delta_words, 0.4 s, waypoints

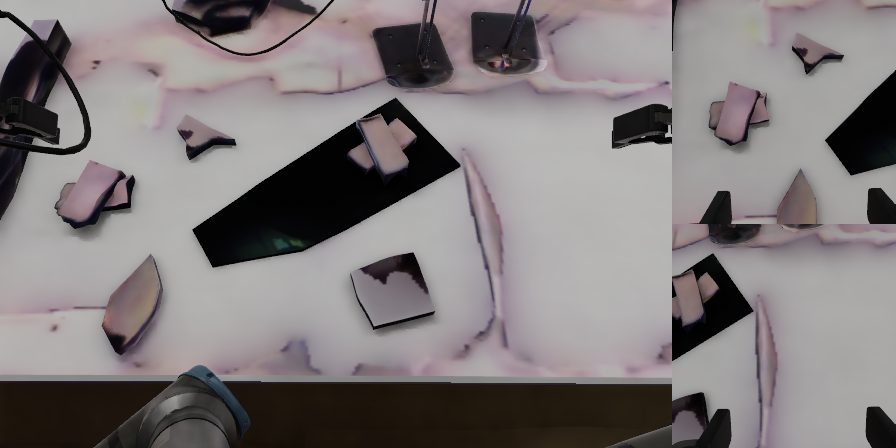R 372 441 374, -1 88 48, 100 2 -2, 88. L -405 457 404, 0 90 43, 100 1 -2, 88. Camera 862, -1 86 51, 100 1 0

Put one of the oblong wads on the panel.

L left 80 down 110 away 90 tipnear 11 cw 5 tipleft 1
